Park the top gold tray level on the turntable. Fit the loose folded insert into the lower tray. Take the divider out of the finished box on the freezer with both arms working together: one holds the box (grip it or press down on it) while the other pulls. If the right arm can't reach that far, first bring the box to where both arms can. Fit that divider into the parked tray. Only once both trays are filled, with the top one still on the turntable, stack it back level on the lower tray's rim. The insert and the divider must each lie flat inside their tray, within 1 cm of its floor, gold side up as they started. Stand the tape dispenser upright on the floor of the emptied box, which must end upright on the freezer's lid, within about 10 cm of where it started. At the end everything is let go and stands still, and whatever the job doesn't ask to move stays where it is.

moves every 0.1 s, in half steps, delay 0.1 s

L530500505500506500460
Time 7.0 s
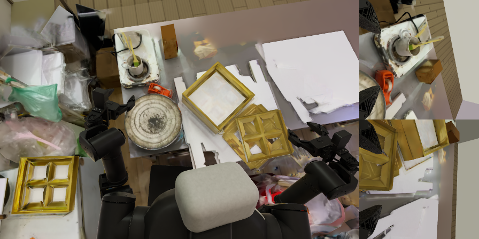C576 R629729306472559576595503532093e588720207 L435723342525557578595501469093e439720227

L559502509498512502460
L573502511498514502460
L573500511498514502470
L575500511498514502484
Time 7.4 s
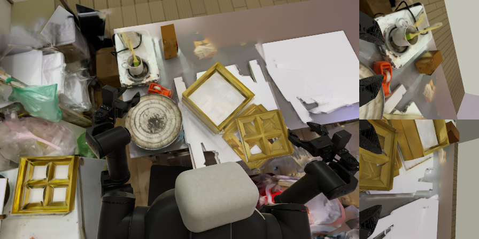C576 R629729306472559576595503532093e588720207 L446724344530558576593501462053e440720229

L571500510498512502492
L571502510498512502500
L575502511498514502500
L571502510498514502500
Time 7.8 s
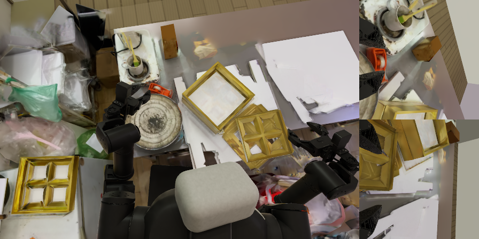C576 R629729306472559576595503532093e588720207 L458724345535559572590501455041e441720232

L571502510498514502500
L573502511496514502500
L571502510496512502500
L571502512498512502500
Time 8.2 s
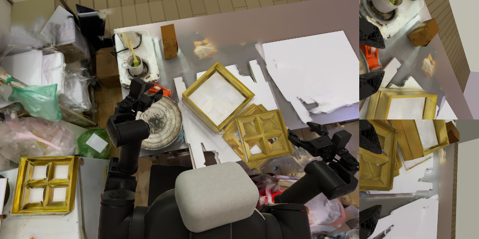C576 R629729306472559576595503532093e588720207 L474725348542561567584501446041e443718239

L575502511498514502500
L574502509498514500500
L571502510498514500500
L573502511498514502500
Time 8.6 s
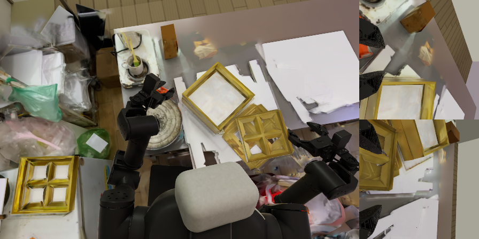C576 R629729306472559576595503532093e588720207 L488725350547563562579501439041e446717244

L569500510498512502500
L546500506498508500500
L536502503498506500500
L534502505500506502500
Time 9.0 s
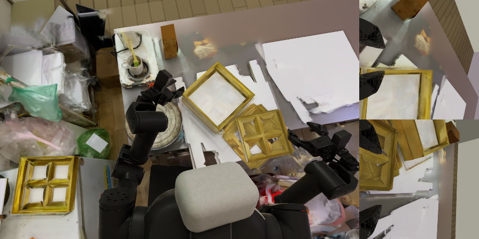C576 R629729306472559576595503532093e588720207 L499725351551564558575500434041e449716249

L536500503500508502500
L530500505500506500500
L524500504
L520502502498504500500
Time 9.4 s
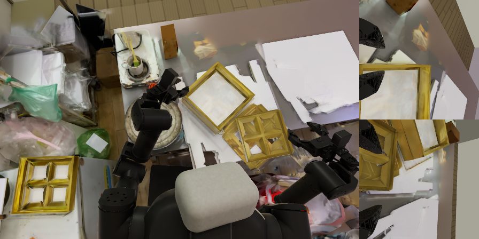C576 R629729306472559576595503532093e588720207 L505725352553564556572501431041e452715251

L518500502
L516500501
L516500501500502500500
L514502501
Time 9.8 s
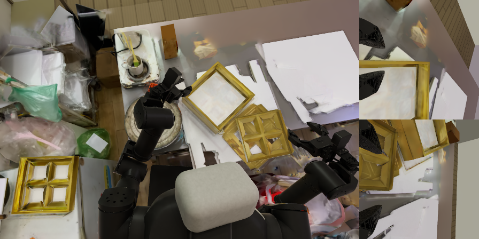C576 R629729306472559576595503532093e588720207 L508725352554564554571500429041e453714253

L510500503500502500500
L508500501e491496507
L504498500e491496507
hold
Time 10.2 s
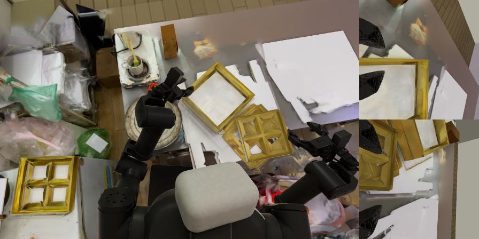C576 R629729306472559576595503532093e588720207 L510726352555564553570500429041e453714253

hold
hold
hold
hold
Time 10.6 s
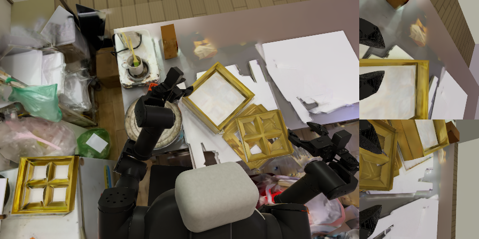C576 R629729306472559576595503532093e588720207 L509726353555564554570500429041e453714254

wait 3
L517522516
L531542531
L528540523
L526542522
L531546533
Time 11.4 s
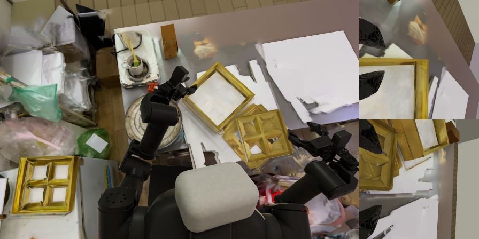C576 R629729306472559576595503532093e588720207 L515731357554564554570501428041e457714254

L524536520e503494512
L516526518e491492515
L512526523
L515520513
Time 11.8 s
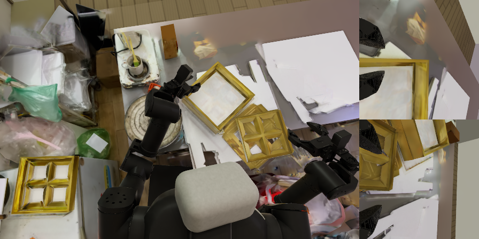C576 R629729306472559576595503532093e588720207 L519737361555564554570500429041e459713255

L515518511
L515518515e491490515
L517522514e484490519
L501514510
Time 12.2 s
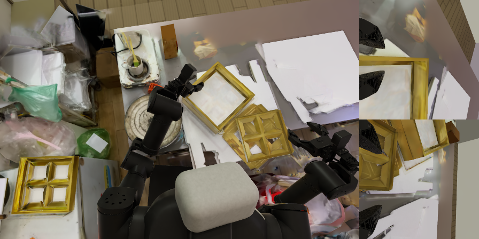C576 R629729306472559576595503532093e588720207 L523741365555564554570499429041e460712257

L503510508
L507510509
L509512509e487490515
L509510507e480490516
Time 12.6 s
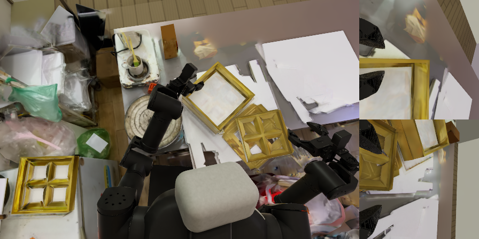C576 R629729306472559576595503532093e588720207 L524743366555564554570500429041e459711259

L499510510
L505510509
L505510507
L504506502500500500460e489494509
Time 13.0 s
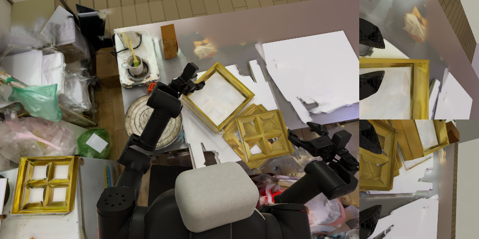C576 R629729306472559576595503532093e588720207 L525745368554564554570500429041e457709261

L502502500500500500460e487494509
L496502502500500502469
L500500502500500502489
L500502500500500500493
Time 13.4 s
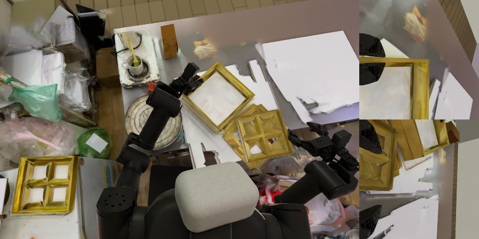C576 R629729306472559576595503532093e588720207 L526745368554565554570500429008e455709262

L500502500500500500493
L500502500500500500493
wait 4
L490472497
L482444494
L476424494
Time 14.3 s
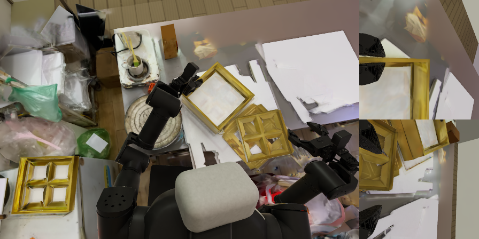C576 R629729306472559576595503532093e588720207 L525745367554565553570500429008e455708262

L474420494
L457442486e453490506
L443456481e440494497
L431472484
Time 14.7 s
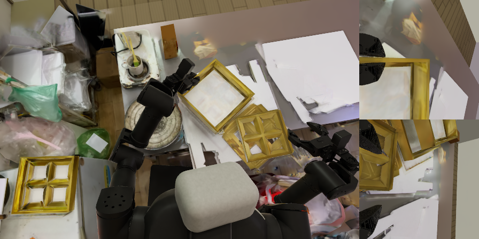C576 R629729306472559576595503532093e588720207 L518731364555565553570500428008e448706264

L436484480
L434492474
L426498471
L451496482
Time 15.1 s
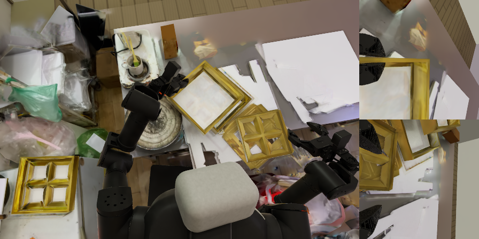C576 R629729306472559576595503532093e588720207 L505729360554565553570500428008e438707260

L453498484
L446496475
L426496473
L453496484
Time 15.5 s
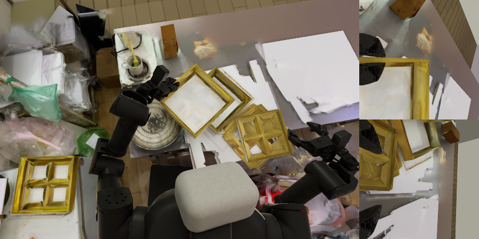C576 R629729306472559576595503532093e588720207 L494729355554565553570500428008e429707254

L453496484
L446494475
L426496475
L451496484
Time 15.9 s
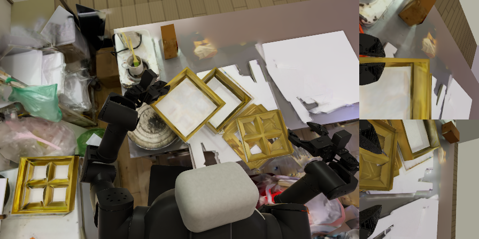C576 R629729306472559576595503532093e588720207 L483729351554565553570500428008e422707248

L451496482
L446494475
L426496473
L451496484
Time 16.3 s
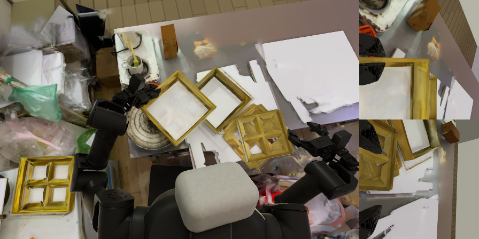C576 R629729306472559576595503532093e588720207 L473729346554565553570500428008e415705241

L451498484
L444496475
L426498471e458478450
L451496482
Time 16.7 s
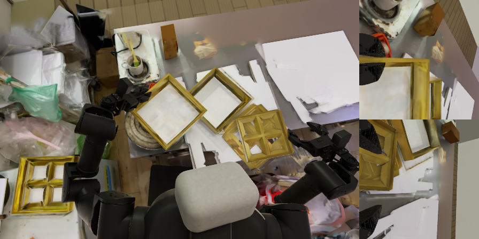C576 R629729306472559576595503532093e588720207 L462729342555565553570500428008e409703233

L453502484
L454504480
L447508481
L455504484
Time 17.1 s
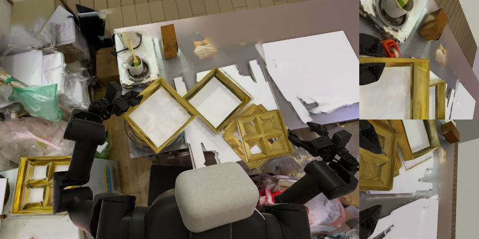C576 R629729306472559576595503532093e588720207 L452730339555565553570500428008e404701226

L467502487
L477508492
L486514495
L490516495
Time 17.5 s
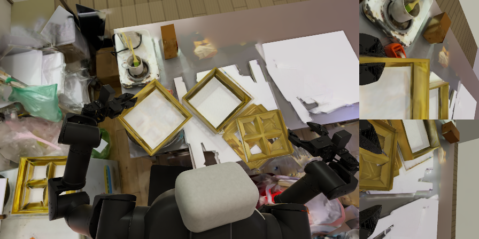C576 R629729306472559576595503532093e588720207 L447731336554565554570500429008e402699222

L494508497
L496508498
L498508500
L498512500
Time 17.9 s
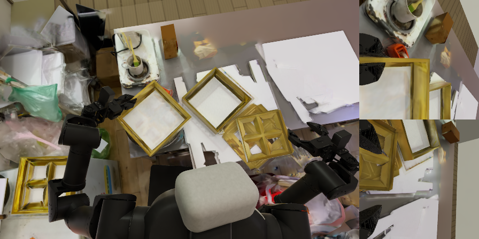C576 R629729306472559576595503532093e588720207 L446733336554565554570500429008e402700221

L500512500
L502512498
L502506498
hold
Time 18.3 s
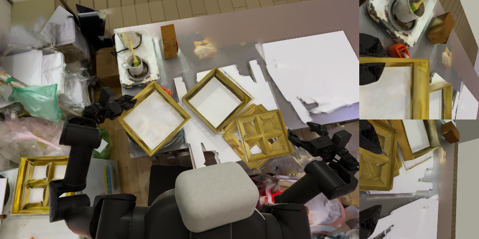C576 R629729306472559576595503532093e588720207 L445735336554565554570500429008e403700220

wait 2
L500500498500500500528
L500500500500500500528
L500498500500500500524
L500498500500500500510
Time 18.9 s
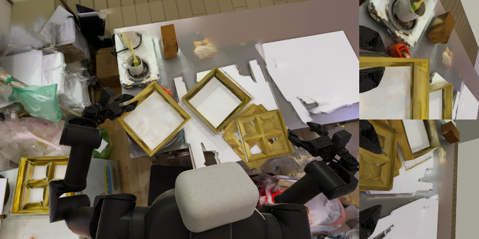C576 R629729306472559576595503532093e588720207 L446736336554565553570500429029e403700220

hold
hold
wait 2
L483480484
L467462467
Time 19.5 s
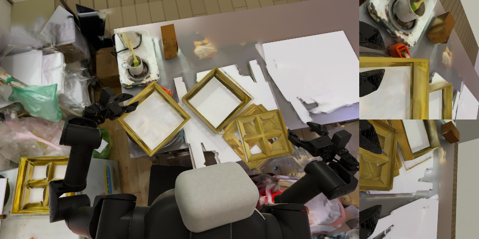C576 R629729306472559576595503532093e588720207 L445735335555565553570500429035e402700219

L451454461
L449456461
L445462461500494502500
L443466463498492502500
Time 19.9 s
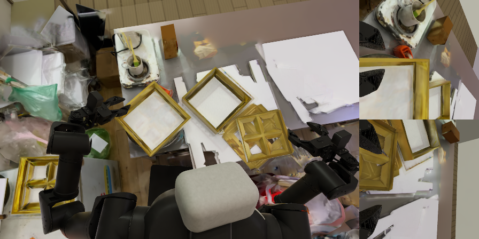C576 R629729306472559576595503532093e588720207 L437726328554565554570500429035e400696213

L453472468498494502500
L448474471498494504500
L445476469498494504500
L444478471498492504500
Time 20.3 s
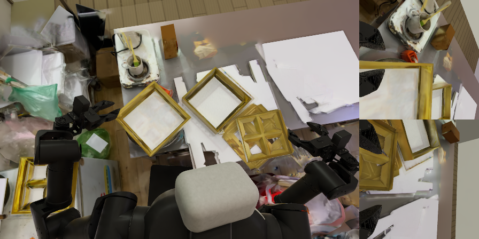C576 R629729306472559576595503532093e588720207 L428721322552566554573500431035e398694208

L464488481498494502500
L471492485500496500500
L473492486498496500500
L471492485498494502500
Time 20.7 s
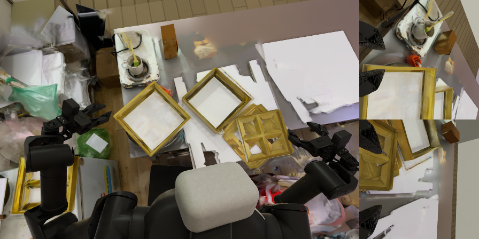C576 R629729306472559576595503532093e588720207 L420717318549567556575500434035e397692204

L475492488
L481494488
L485496493500498502500
L485498493
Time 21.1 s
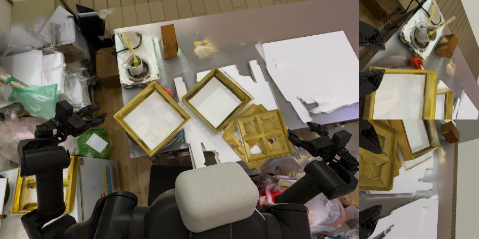C576 R629729306472559576595503532093e588720207 L416715315547568556577500436035e397691202

L487498493498498500500
L489498493
L487498493498496500500
L490500495
